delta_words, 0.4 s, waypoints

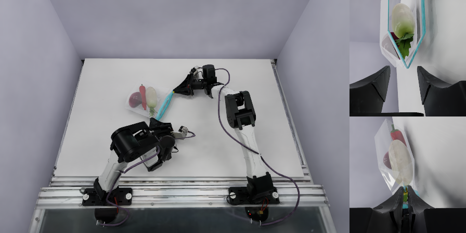R 8 920 696, -95 25 16, 23 97 -12, 8. L -93 915 499, -10 13 99, 23 97 -10, 44. Camera 967, 0 86 50, 100 0 0

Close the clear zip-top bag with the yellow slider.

R right 0 close 8 L right 10 up 2 away 17 cw 1 tipright 1 close 1
